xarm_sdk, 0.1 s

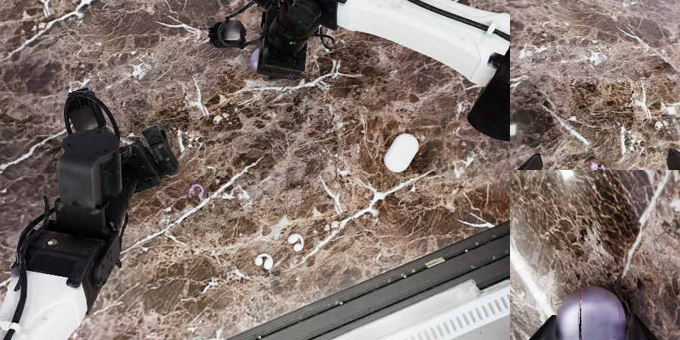R 433 -49 17, 10 21 -97, 89 -45 0, 57. L 360 200 96, 65 -27 -71, -10 -96 27, 95. Camera 135 98 757, 18 -7 -98, -37 -93 0
right.set_servo_cartesian([432.7, -49.3, 17.4, -179.9, -13.7, 63.2])
right.set_gripper_position(510)
left.set_servo_cartesian([359.9, 200.4, 96.1, 159.5, -40.5, 7.5])
left.set_gripper_position(850)

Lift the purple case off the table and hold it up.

right.set_servo_cartesian([432.4, -48.5, 22.1, -179.9, -13.7, 63.2])
right.set_gripper_position(138)
left.set_servo_cartesian([359.9, 200.4, 96.2, 159.5, -40.6, 7.5])
